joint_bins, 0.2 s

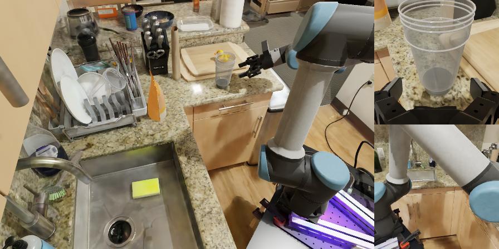R joints -249 -71 110 -115 -31 -106, 506 -345 107, 75 44 -50, 50 -87 -1, 85. Camera 109 562 754, 42 -53 -74, -78 -63 0

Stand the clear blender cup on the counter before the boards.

128 128 128 129 128 127 254
